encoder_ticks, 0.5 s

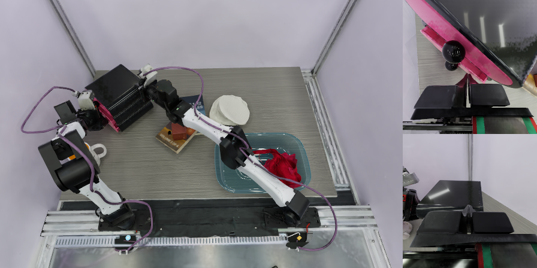R joints 50 164 155 12 0 0, 499 283 200, 64 76 5, 77 -64 -1, 0. L joints 31 97 57 -4 35 14, 398 432 95, 79 -21 -58, -9 -97 23, 0. Camera -182 17 951, 51 0 -86, -1 -100 -1
2615,3913,3817,2180,2045,2047,0,2397,3156,2692,2000,2449,2208,0

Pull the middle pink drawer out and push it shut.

2615,3925,3817,2138,2046,2047,0,2379,3157,2693,2044,2489,2215,0
